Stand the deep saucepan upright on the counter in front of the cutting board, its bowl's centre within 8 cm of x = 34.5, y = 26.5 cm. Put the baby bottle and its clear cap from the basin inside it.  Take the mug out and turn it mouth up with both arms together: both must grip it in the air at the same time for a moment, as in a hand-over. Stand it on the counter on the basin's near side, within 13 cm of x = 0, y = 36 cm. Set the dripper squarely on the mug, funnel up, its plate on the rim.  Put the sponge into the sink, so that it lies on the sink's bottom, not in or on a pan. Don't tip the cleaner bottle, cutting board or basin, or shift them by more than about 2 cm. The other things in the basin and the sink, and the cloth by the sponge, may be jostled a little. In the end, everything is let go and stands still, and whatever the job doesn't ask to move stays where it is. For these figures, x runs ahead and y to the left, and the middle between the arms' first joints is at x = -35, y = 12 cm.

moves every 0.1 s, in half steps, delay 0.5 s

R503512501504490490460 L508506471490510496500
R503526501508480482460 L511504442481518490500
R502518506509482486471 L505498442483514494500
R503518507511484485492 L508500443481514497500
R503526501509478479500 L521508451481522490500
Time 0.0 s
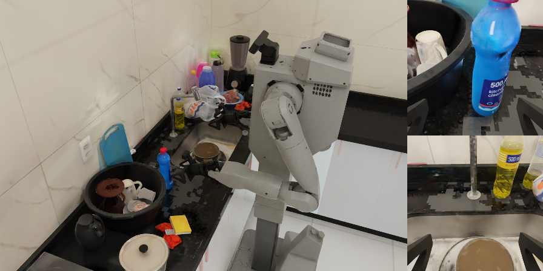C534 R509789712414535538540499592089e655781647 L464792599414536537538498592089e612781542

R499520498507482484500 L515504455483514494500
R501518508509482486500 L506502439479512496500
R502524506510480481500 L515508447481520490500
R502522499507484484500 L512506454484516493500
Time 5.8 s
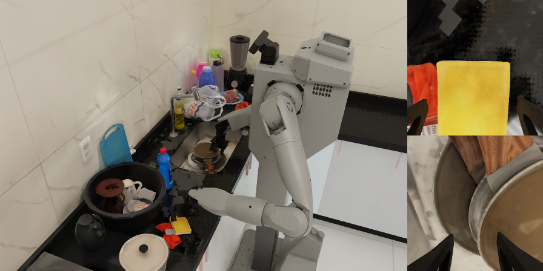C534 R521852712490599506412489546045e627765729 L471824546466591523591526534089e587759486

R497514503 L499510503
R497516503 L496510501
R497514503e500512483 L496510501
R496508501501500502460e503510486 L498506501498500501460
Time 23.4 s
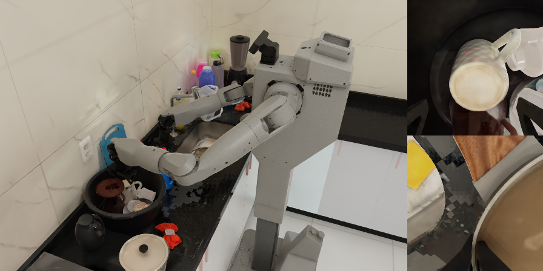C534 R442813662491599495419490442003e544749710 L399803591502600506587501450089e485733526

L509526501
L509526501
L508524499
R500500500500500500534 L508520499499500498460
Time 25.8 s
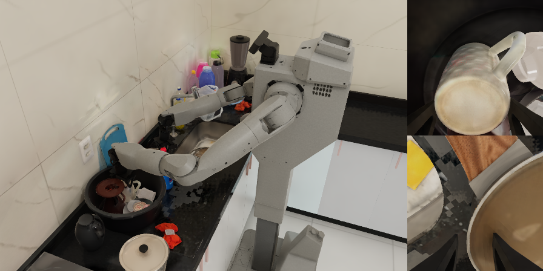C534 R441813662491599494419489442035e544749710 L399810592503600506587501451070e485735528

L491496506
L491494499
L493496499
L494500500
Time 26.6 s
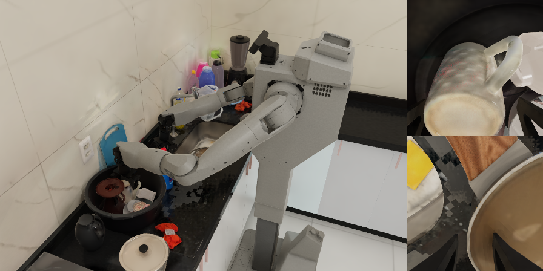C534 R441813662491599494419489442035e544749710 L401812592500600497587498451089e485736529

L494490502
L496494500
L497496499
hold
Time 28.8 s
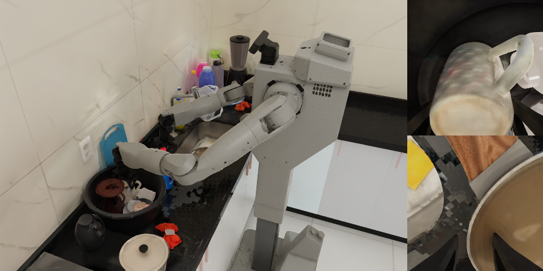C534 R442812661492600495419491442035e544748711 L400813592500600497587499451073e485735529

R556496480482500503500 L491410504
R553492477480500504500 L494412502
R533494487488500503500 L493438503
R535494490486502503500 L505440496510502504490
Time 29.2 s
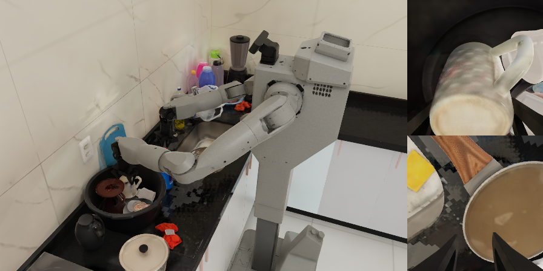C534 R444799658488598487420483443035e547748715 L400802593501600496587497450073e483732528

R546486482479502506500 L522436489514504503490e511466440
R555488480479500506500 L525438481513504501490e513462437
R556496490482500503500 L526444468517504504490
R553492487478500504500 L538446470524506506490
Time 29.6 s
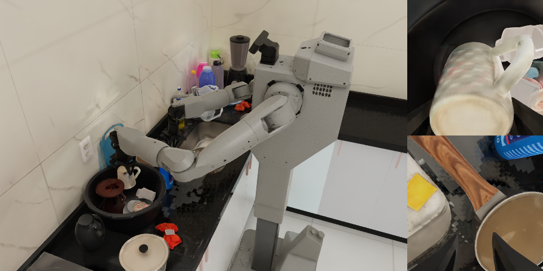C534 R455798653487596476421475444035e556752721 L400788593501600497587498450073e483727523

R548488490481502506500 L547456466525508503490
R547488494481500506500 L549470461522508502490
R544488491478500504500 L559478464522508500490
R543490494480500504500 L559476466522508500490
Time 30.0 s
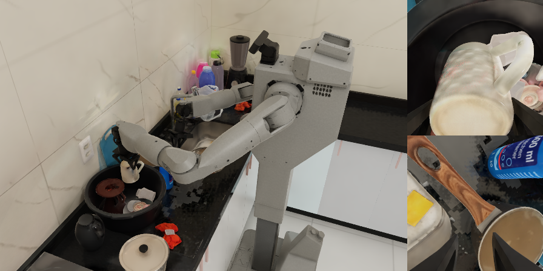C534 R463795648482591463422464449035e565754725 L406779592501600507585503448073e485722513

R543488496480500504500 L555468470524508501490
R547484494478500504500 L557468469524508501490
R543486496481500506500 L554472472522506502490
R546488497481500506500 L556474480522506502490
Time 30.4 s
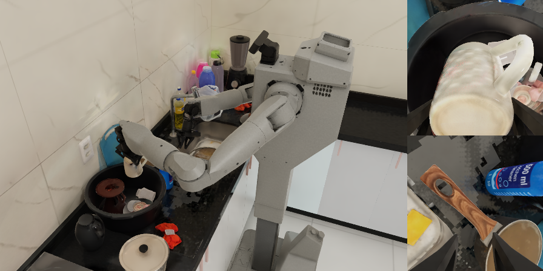C534 R472792646478583449424453456035e576757729 L416770587500597525582514444073e494718498

R547484494476500505500 L564476487526508500490
R542486496480500504500 L558482490522508500490
R540490497480500504505 L557482492522508502490
R542484492474500506505 L561480502529510502490
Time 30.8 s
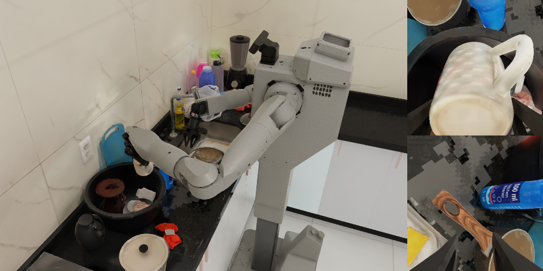C534 R480788644475574438426444463035e586758733 L428763582502591541578525443073e504712484

R536488494480500504500 L555484504523508499490
R535494497482500503500 L553492505522506502490
R533484491474500506500 L561490517531508503490
R526486494481500506500 L551492514523508499490
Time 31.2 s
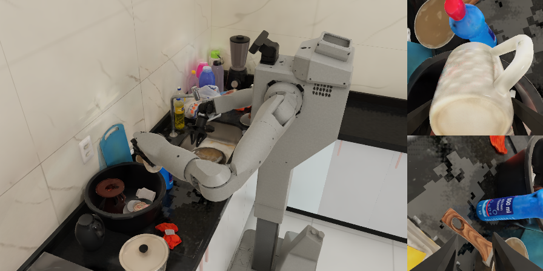C534 R487785642472562427429436473037e597758735 L439760581504583556575535443073e513705474

R528498495484500502500 L550498512519508499490
R527488492476500505500 L553494524529508502490
R521488494481500506500 L546490525524508501490
R524496495482500503500e535510490 L553502524521508498490
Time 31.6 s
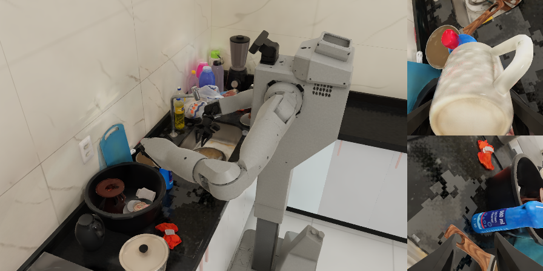C534 R493780640469547417432428485039e605759737 L451757584507570571570547446073e520698469

R521488494478500504500e536512488 L553498535528508500490
R520490492478502504500 L550498534526508500490
R523496489480500504500 L556504534523508499490
R522492489478500504500 L557500540530508499490
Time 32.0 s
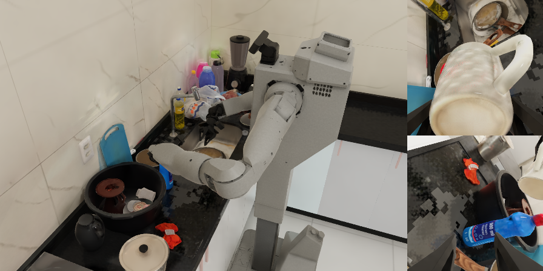C534 R498779639468534412435424494039e612759736 L462758587513560579567554449072e524695466

R516488491480500504500 L553498537527508498490
R517488493478500504500 L556502538525508499490
R517488493479500506500 L552498539528508500490
R517494493481502506500 L552496538527508498490
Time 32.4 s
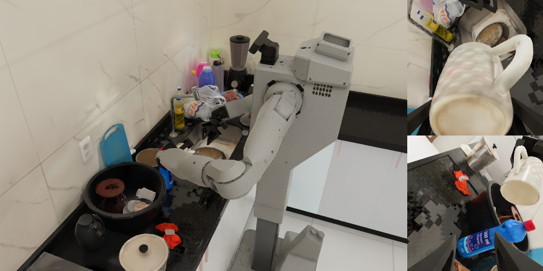C534 R502776637467520408438422505039e618761734 L471759592516547587564562454072e526695466

R510498492488500503500 L533496523516506498490
R506498493490500502500 L525494520514504499490
R505492496490500502500 L523490521517502500490
R506490498490500502500 L525492520516502498490
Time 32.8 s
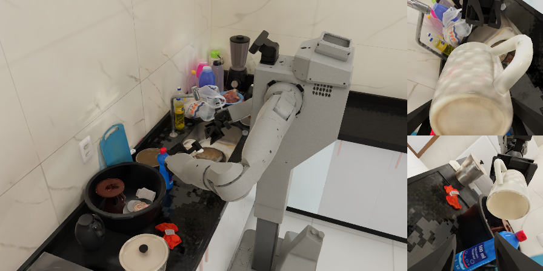C534 R506773636467505406441421517039e622762733 L482761599521532592561570462072e525698466

R507496497492500501500 L529496519512504497490
R503496497493502503500 L519492516512504497490
R503496497493502503500 L514488514512502497490
R503496497494500502500e499498503 L513490512512500497490
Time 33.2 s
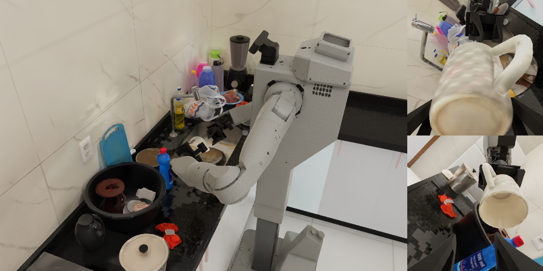C534 R508772635467496406443421523039e625764731 L487761603524523594559574467072e525702467

R503498497494500502500e498496505 L513492512510500498490
R502498499 L516492513510502498490
R501498502498500501500 L511490511510502498490e505518502
R499498503 L507488508507500497490e504514500
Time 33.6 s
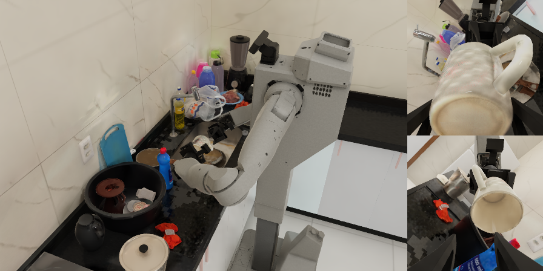C534 R509771634467491406444422528039e626764730 L491762605527519594558575468072e524704468

R499498503 L506494504505500496490
R498500505 L511500500502500495490
R497500503 L505494502
L500488504506498498490
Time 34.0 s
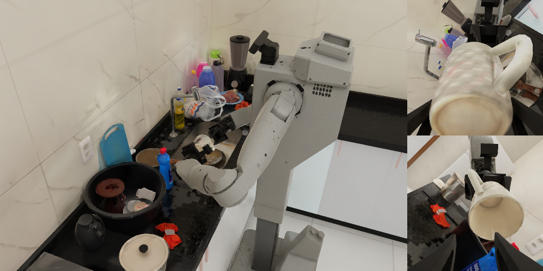C534 R510771633467487406444423530039e626765729 L493762607528515595557576470072e524706468

L500490504
L501494502
hold
hold
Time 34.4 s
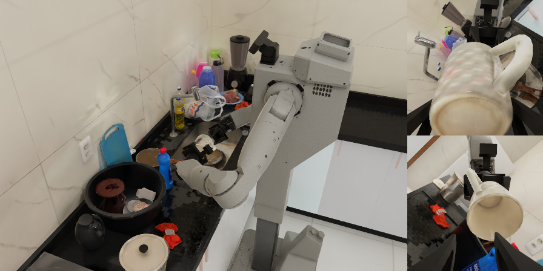C534 R510771633467487406444423530039e626765729 L494763607528515595558576470072e525707468

hold
hold
R491500471
R482500449
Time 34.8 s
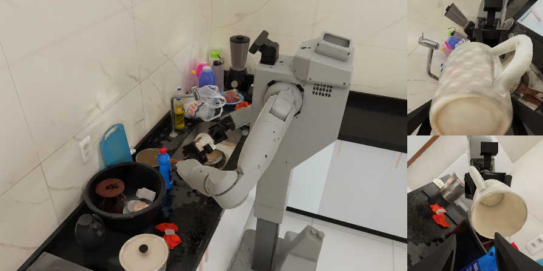C534 R510771633467487406445422530039e625765728 L494762607528513595559576472072e525707468

R478496440
R489494455
R489494468
R490496470
R488496470
R491494471
R495498476
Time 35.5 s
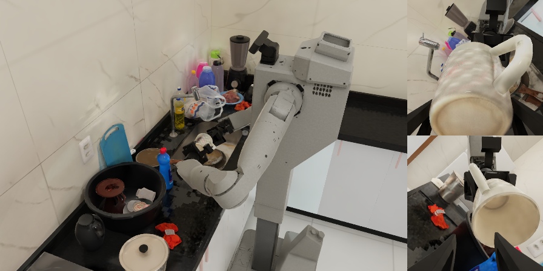C534 R507771624467486407445423531039e622769725 L494762607528513595559576472072e525707468

R494498481
R493498483
R493498483e486502497
R494498481e486502497
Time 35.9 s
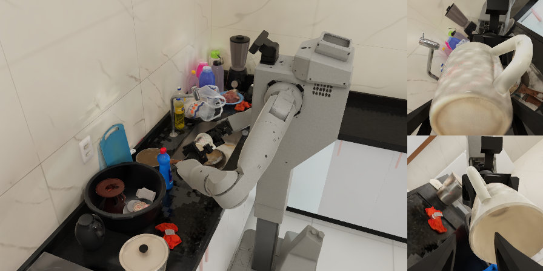C534 R505770620467487407445422531039e620771721 L494762607528513595559576472072e525707468

R495498487
R496498495500500500461
R499498496500500500461
R499500498500500500477
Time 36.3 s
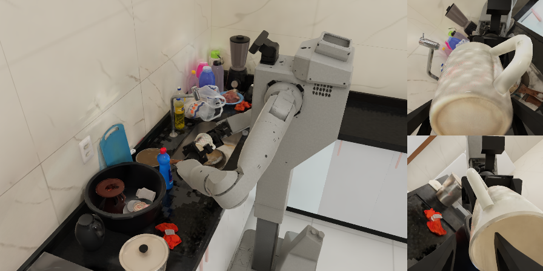C534 R504770617467487407444423531039e618773720 L494762607528513595559576472072e525707468

R499500498500500500492
R499500496500500500492
R499500498500500500492
hold
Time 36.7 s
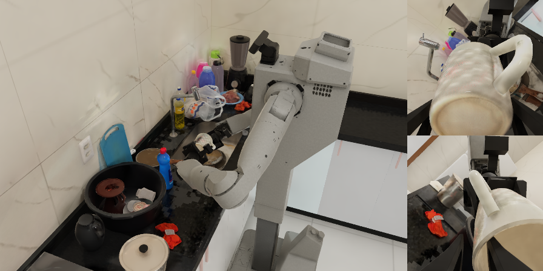C534 R503770616467487407444423531010e616773719 L494762607528513595559576472072e525707468

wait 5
L500498500500500500519
L500498500500500500519
L500498500500500500517
R502496499498500501494 L503508497
R502494499498500501494 L501508497
R502494499498500501494 L501508497
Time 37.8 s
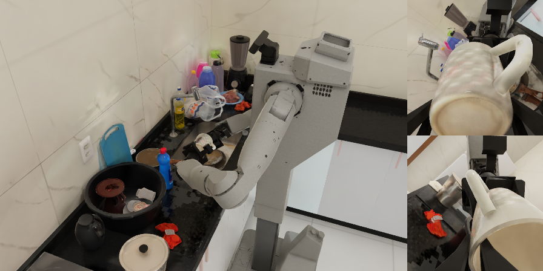C534 R503770615467487407444423531010e616773719 L494762607528513595559576472073e525707468

R502492499 L499508498
R502492499 L488502470497498503500
R502494499 L480496444497494503500
L479496435497492503500
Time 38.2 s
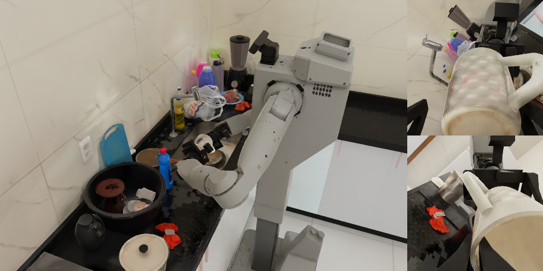C534 R503772616466489407444423529008e616773719 L494760608528511595560576474089e525706468

L472504434491486506460
L467504438491482506460
R503508501515500494494 L463504444490476508460
R504516500530500490494 L462506448487474511476
R505514502539500489494 L463506456487474511492
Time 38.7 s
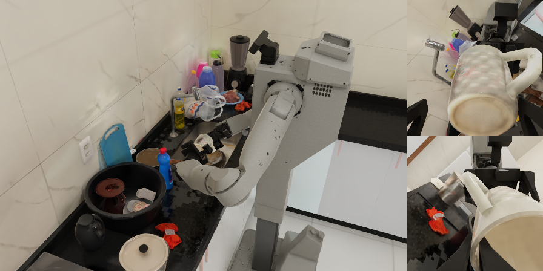C534 R503771615466489407444423530008e616773719 L491758600525512596558577475089e527700466

R499512507539502489494 L461506462489472511500
R500512504539500489494 L461506462489472511500
R503512503537500490494 L463506461489472511500
R503510501538500492494 L459504462489472511500
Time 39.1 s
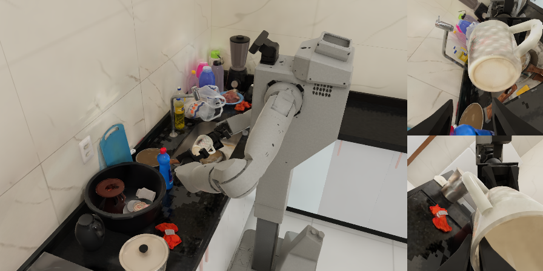C534 R504774614467500406440423522008e616772721 L483758590508518598556580481031e531689463

R501512502538502492494 L459506462489472511500
R500516500539502489494 L458506465490472513500
R499516496537500490494 L459506467490472513500
R497516493535500490494 L456506470491472510500
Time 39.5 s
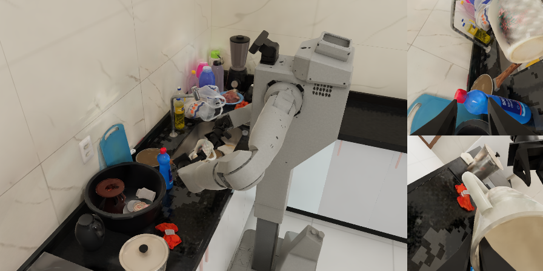C534 R506778615468529410432426500008e612768726 L474758583486524596553584487030e534680461

R494514491536502492494 L457508472491472510500
R496518491538502492494 L455512473492472512500e493498503
R496520489537500490494 L456516477492472512500e491506504
R492520486537500490494 L454528475491470510500
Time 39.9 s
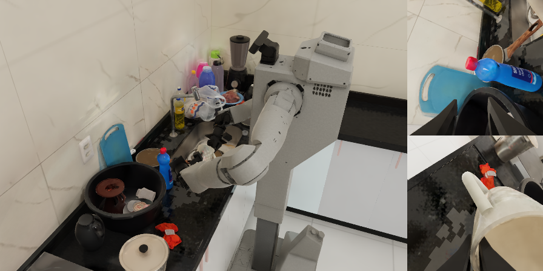C534 R508783616472556422426436481008e605767727 L465759576465528589547588491030e536675461

R490524487538502492494 L451538474490470508500
R489526487536502492494 L446536483491472510500
R490526487535502490494 L439538481491472510500
R487514490522502496494 L462526491495484504500
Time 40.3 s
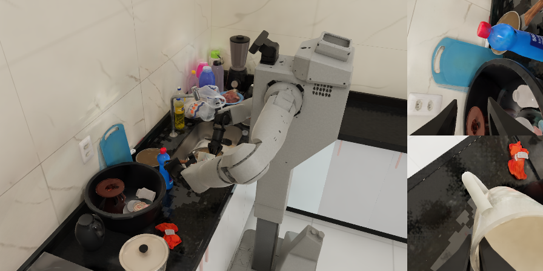C534 R510789614479577440420451465008e594767725 L454758570444527578539592496030e536676461

R487512488521502498494 L462526496496484506500
R493524492530502494494 L446532489493478509500
R495522493525502492494 L455528496497482508500
R490514485522502496494 L460534503498484505500
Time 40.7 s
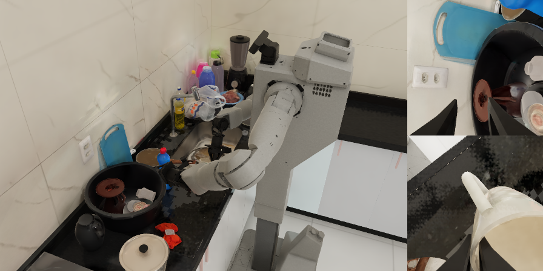C534 R511796612487592462417469454008e580767720 L443766566428529563534594496030e533683462

R491520493530504494494 L449538497495478509500
R491518493524502495494e424464481 L453532495495482509500
R487516488514502499494e435464489 L459532505496484506500
R485514500514504499494 L455528501495482509500
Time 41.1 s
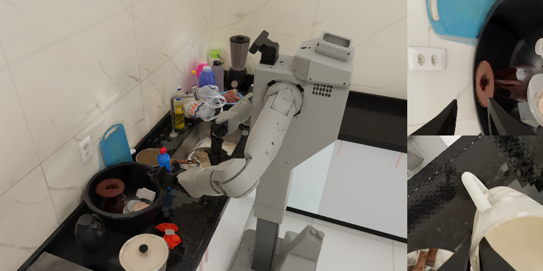C534 R512801610492597477416481449008e569765714 L435772564419527552530595497030e530693463

R480518504514504499494 L452526498495482509500
R493514499508502499494 L474518504498490505500
R497512499e481484501 L478512504499492503500
R496512501e483484505 L474510500498492505500
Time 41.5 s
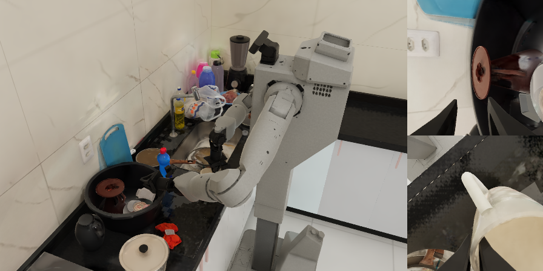C534 R513806607497600492416493447008e560763709 L427779563412525540526596497030e527706467

R488508507 L473510498496492506500
R485508506503504503494 L479510502497492503500
R493510505 L483508500499494503500
R497510503 L486506501499494503500
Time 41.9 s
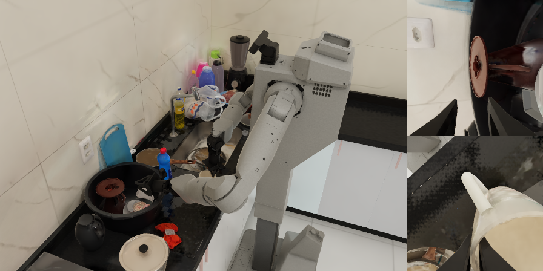C534 R512810607498600497415497447008e555760708 L421783563408523532523597497030e525715470

R496508501 L484506498499494503500
R496508501 L483504500499494503500
R496508501 L485504500497496503500
R496506501 L489502500
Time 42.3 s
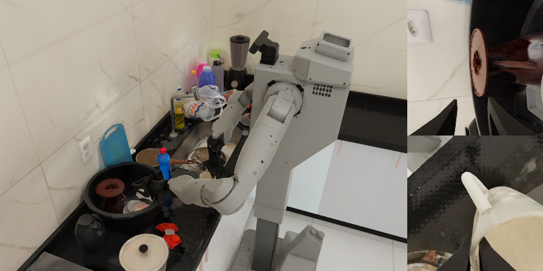C534 R511811608498600498415497447008e553759709 L416786563406521526521598496030e523719473

R494502502 L496500500
R494502502 L497498499
R494500502
R494500502
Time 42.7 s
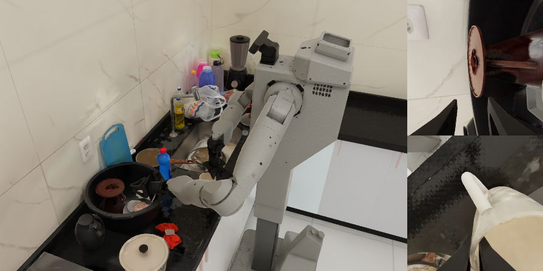C534 R511813608498600498415497447008e554759708 L414787562405520523519598496030e523722474

hold
hold
hold
hold
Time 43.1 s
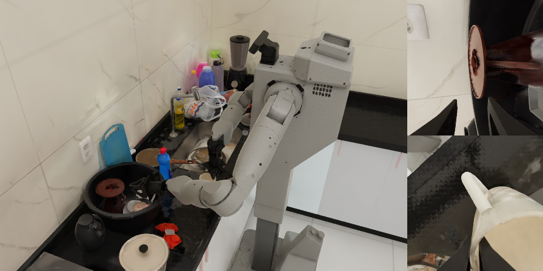C534 R511813608497600498415497448008e554759708 L414787562405519523519598495030e522722475

hold
R500502500 L477514503501504502500
R500504500 L460524507501506502500
R500506500 L458528508502506499500
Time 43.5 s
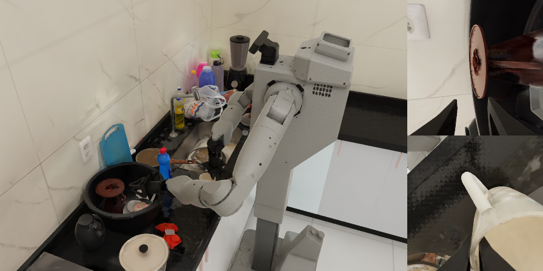C534 R511813608497600499415497448008e554759708 L413787562404519522518598495030e522723476

R502504499 L478516509
L481508507
L480506508
L478506509
L482506509
L484504509
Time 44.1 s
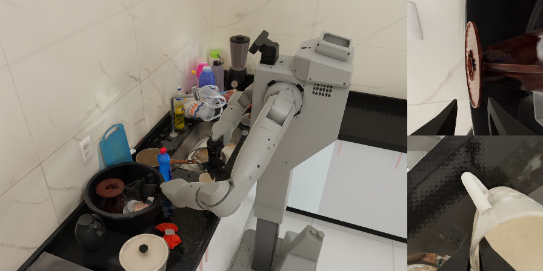C534 R511814608497600499414497448008e554759708 L406791562405518525517598495030e520727478

L486506508
L488504507
L487506505
L491504504
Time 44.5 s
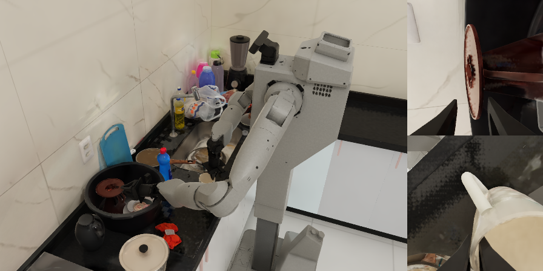C534 R511814608497600499414497448008e554759708 L402791564405518525517598495030e519729480

R500500500500500500528 L495502504500502500470
R500500500500500500528 L500502504500502500470
R500500500500500500521 L501502502500502500485
L503506503501500497494
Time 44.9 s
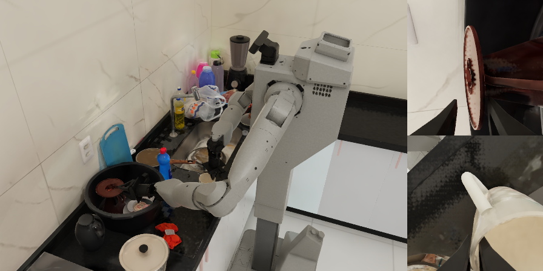C534 R511814608497600499415497448008e554760708 L399792565405518526517598495030e518730482

R499504503 L503508501501500497495
L503508501501500497495
L505508502
L503506501
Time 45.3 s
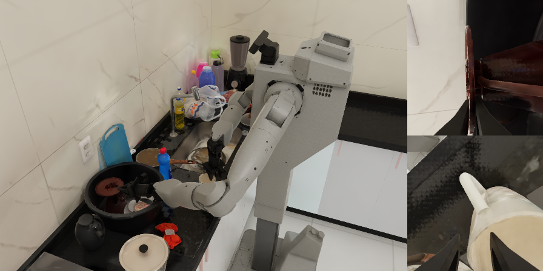C534 R511813608497600498415496448033e554760708 L398791565405516526515599495006e517731483

L503504501
L503504501
L503504501
hold
R501470502497502499500 L488496507
R501440504 L475490514
R500424504 L472490517500500500495
R499430524493504503500 L482486524501500504495
R508440542486508503500e516468562 L490482530501500508495
R516452556487510501500e529468572 L493480531501500508496
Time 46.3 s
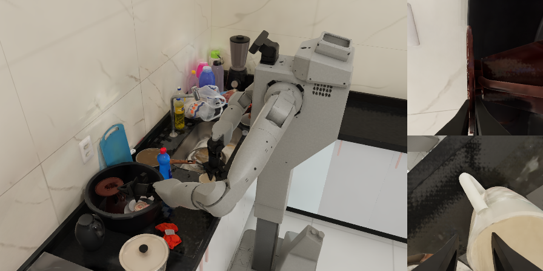C534 R511813607497600498414496448033e553759709 L398791565405516526516599495006e516731483

R514458563489508500500 L499474530502500510496
R510452558486510501500 L505466528503500514496
R518456557486510501500 L507462523501498514496
R527452569485510500500e573478574 L511438522503500518496
